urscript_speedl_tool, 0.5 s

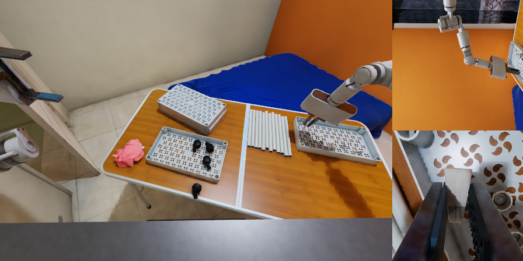R 524 600 535, 4 97 25, 80 12 -58, 12. L -330 206 312, 98 1 -20, -1 100 0, 94. Base. Camera 668, 0 77 63, 100 0 0

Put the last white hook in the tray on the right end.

speedl(in_tool([0.060, 0.032, 0.013, -0.02, 0.08, 0.15]), a=5) # right
rq_move(255) # right
speedl(in_tool([0.000, 0.000, 0.000, 0.00, 0.00, 0.00]), a=5) # left
rq_move(0) # left
set_base([0.000, 0.000, 0.000])
